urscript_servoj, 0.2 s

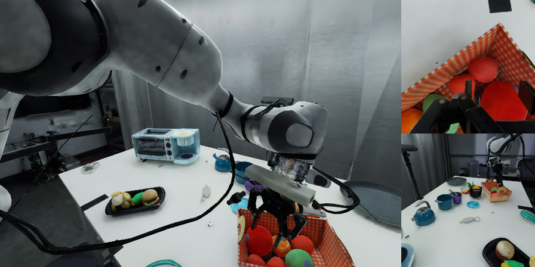R joints -29 29 -1 -96 -2 104 -21, 488 -287 127, -35 15 -92, 14 98 10, 60. Camera 144 -400 515, 71 65 -29, 66 -75 -7
servoj([-0.5052, 0.5074, -0.0092, -1.6821, -0.0408, 1.8090, -0.3662])
rq_move(81)

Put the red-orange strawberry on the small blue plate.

servoj([-0.5066, 0.5070, -0.0145, -1.7975, -0.0465, 1.9488, -0.3655])
